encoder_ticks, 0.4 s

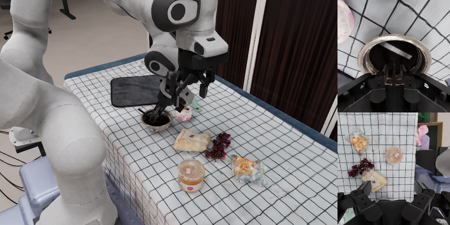R joints 0 -40 1 -154 0 113 45, 326 -246 297, -3 -1 -100, -100 -1 3, 85. L joints -23 22 -10 -129 17 125 -35, 373 39 43, -25 37 -90, -83 -55 0, 26. Camera -56 -743 701, 43 69 -58, 84 -54 0
2049,1598,2056,296,2047,3330,2558,85,1783,2300,1934,580,2238,3472,1652,26

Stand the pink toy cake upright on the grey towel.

2049,1598,2056,296,2047,3330,2558,85,1786,2257,1917,628,2210,3395,1668,30
